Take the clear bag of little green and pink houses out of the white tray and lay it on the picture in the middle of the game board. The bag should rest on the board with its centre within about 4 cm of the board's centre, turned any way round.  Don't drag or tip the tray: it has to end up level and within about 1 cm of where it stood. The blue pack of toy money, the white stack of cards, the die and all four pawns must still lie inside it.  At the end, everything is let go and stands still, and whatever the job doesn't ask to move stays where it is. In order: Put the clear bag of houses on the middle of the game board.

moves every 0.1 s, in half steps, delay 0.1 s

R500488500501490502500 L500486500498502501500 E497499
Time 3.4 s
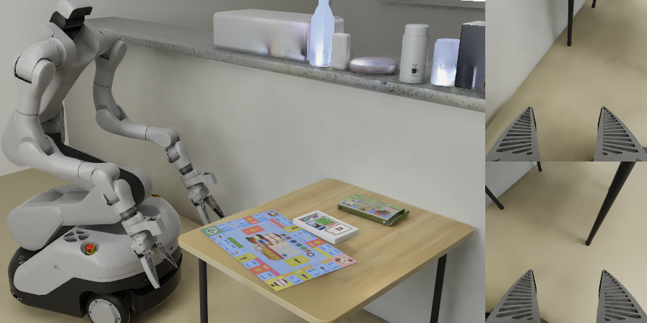C520 R436765683547587483465500406119e327661730 L475766790547586483467500406119e367660840 E500533

R500478500501482504500 L500472500496504499500
R502448499501458508500 L497438497489506500500
R504424501502438512500 L494410496485508499500
R500412483497432514500 L492398490485512499500
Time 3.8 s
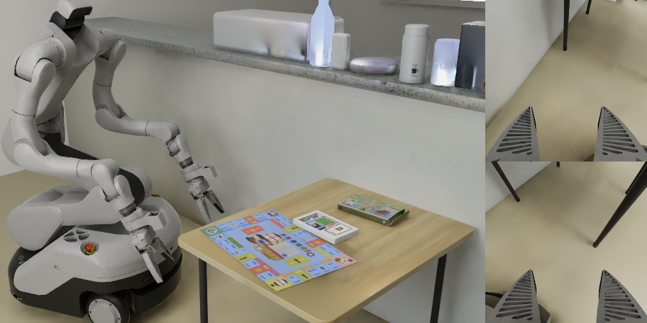C520 R435757686544590499493503400119e325660714 L475754788547585475463493407119e365659844 E500533

R501410474494434513500 L488400485485512499500
R501408474491434512500 L488400479485512499485
R504408471490432512500 L486402473485512499485
R509406473489432510500 L485406465485512499483
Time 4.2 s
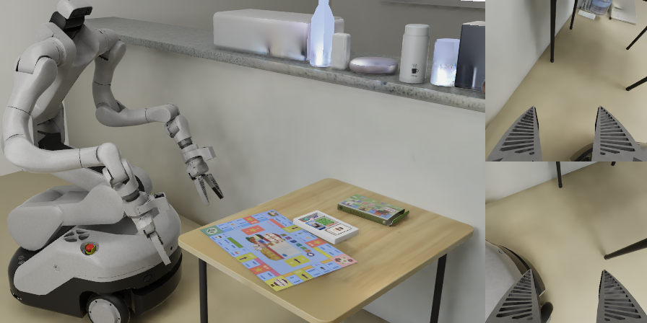C520 R433739688528594518547503412119e331649679 L472731782544580459454482413099e364657851 E500533

R518398468488434507500 L483408459485512499489
R521398471487434505473 L482410451485512499482
R528396471486434503473 L483410447484512497488
R530396476485434501490 L481414441482514498483
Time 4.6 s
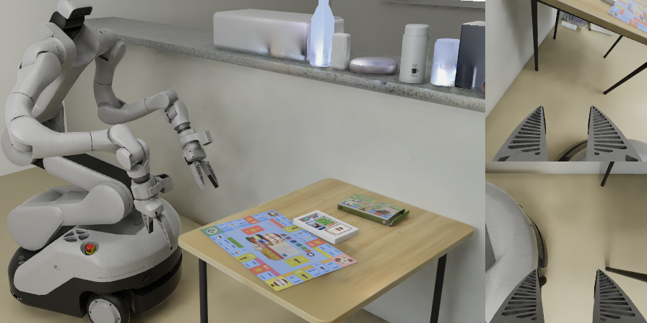C520 R432724687513597522579503439088e340634661 L468715772541575448447473420077e366655855 E500533

R532398482485434499500 L481420443485514499489e544470563
R532400488485432499500e562422460 L483428447489512498483e548474551
R531404493485432499500e568390454 L482424438488512496488e544482529
R549392489485434495500 L484428433488514496482
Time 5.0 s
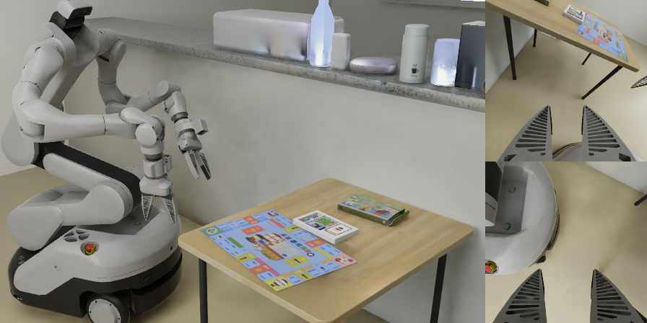C520 R432710688499599517599504484090e352619653 L463699758536568436440464429052e372653861 E500533

R564384489484432491500 L480432427486514497488
R575392502485432488500 L475436420486514497483
R585402512487432488500 L472440417485514499489e538502488
R578432521488438490500 L476446423487512498500e540498494
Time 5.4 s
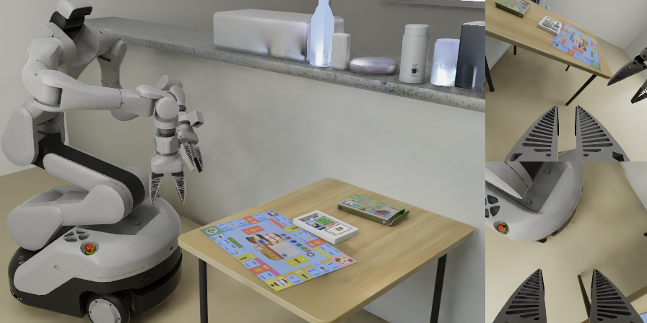C520 R442693688497600506595501532090e366600650 L456686742529560425432457440026e378653860 E500533

R575456524490444491500 L486456437489510498500
R549480516492462495500 L490470455493508498500
R529492509494476496500e532466512 L494480470496504499500
R513498502497488499500e517472505 L496492484e518488515
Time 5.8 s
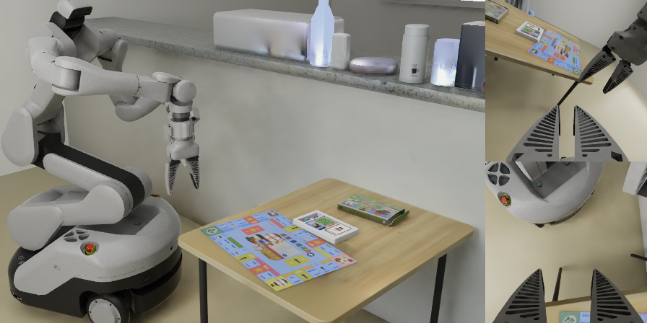C520 R450689692499600500582500557090e376593653 L454680732525555421429455446026e384653859 E500533

R516486503 L498498494e514486521
R507494502 L506504506
R503496501
R503496501
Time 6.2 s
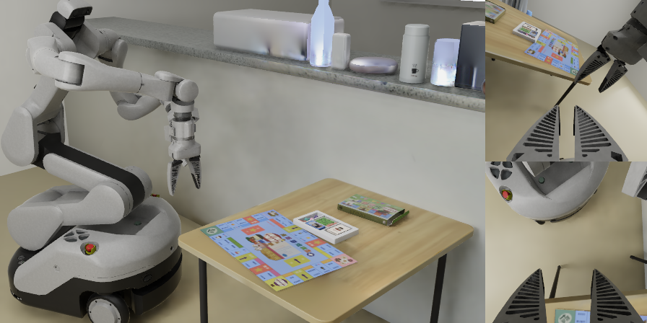C520 R453687692500600500581500559090e378590653 L454680731525555420429455446026e386652860 E500533

R501496504
R501498502
B505500501
B510501501
B515501501
B519501501
B521501501
B522502501
B522502501
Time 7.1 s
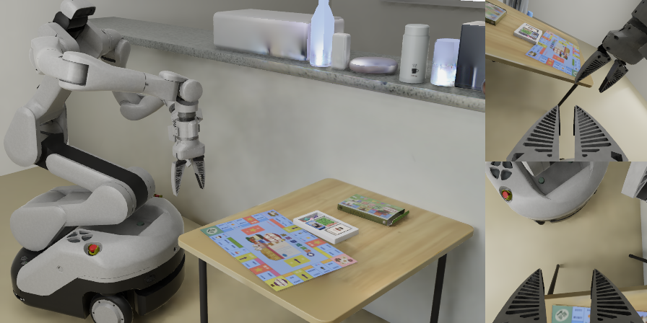C520 R457687690500600500581500559090e383590652 L459680730525555420429455446026e390651858 E500533

B522502502
B521503502
B521503502
B521503502
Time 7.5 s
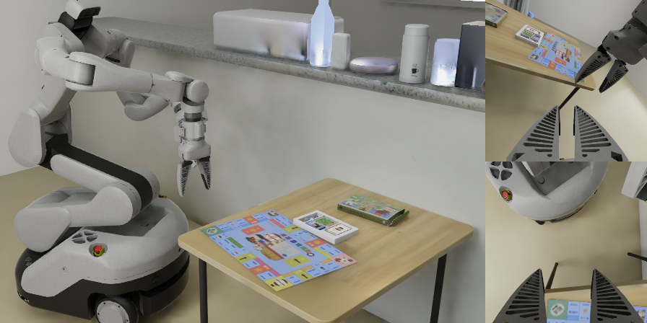C520 R462687689500600500581500559090e387590650 L463680729525555421429455446026e394651857 E500533

B521503502
B522503501
B522503501
B522503501
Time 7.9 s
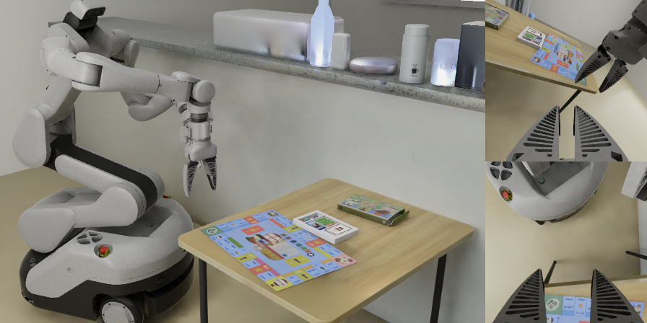C520 R467687688500600500580500559090e392590649 L468680727525555421429455446026e399651855 E500533

B522503502
B522503502
B522503502
B521503502
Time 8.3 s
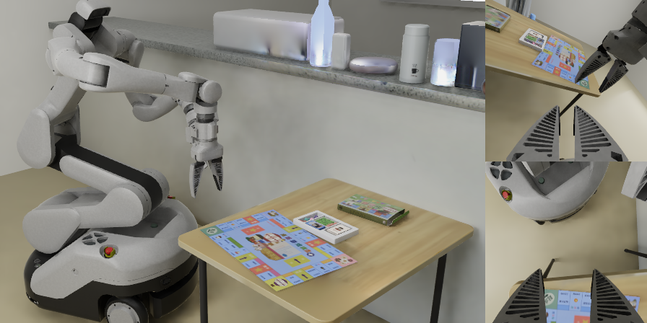C520 R472687687500600500580500560090e397590648 L473680726526555421429455446026e403651854 E500533

B521503502
B521503501
B521503501
B522503501
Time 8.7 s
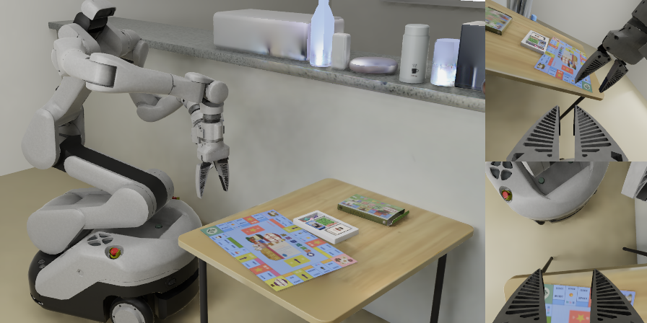C520 R477687685500600500580500560090e402590646 L478680725526555421429455446026e408651853 E500533

B522503502
B522503502
B522503502
B522503502
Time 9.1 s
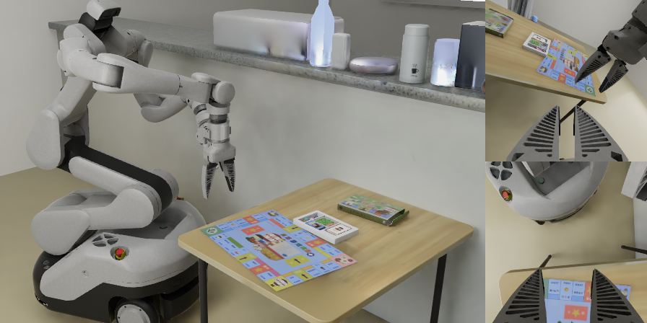C520 R482687684500600500580500560090e408590645 L483680724526555421429455445026e413651851 E500533

B522503502
B522503502
B521503501
B521503501
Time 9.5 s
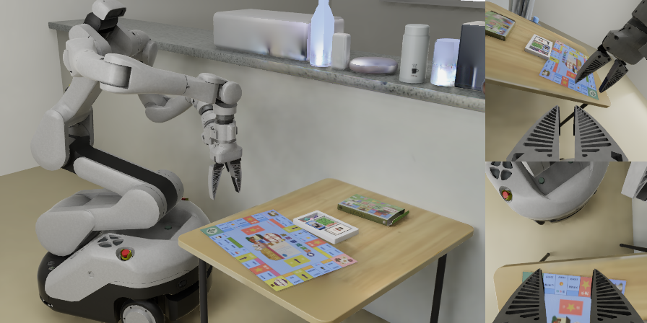C520 R487687683500600500580500560090e413590643 L488680722526555421430455445026e417651850 E500533

B521504501
B521504502
B522504502
B522503502
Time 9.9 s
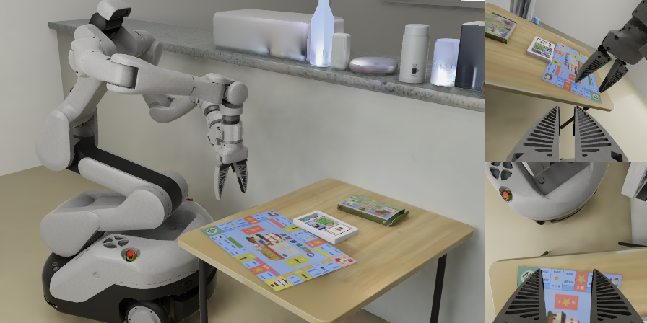C520 R492687682500600500580500560090e418590642 L493680721526555421430455445026e422651849 E500533

B522503502
B522503501
B522503501
B522503502
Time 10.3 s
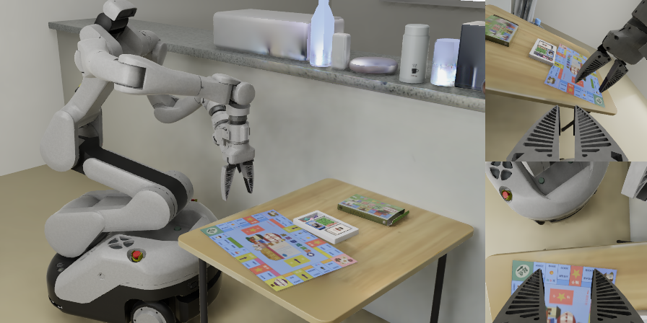C520 R497687681500600500580500560090e423590641 L498680720527555421430455445026e427651847 E500533

B522503502
B521503502
B521503501
B521503501
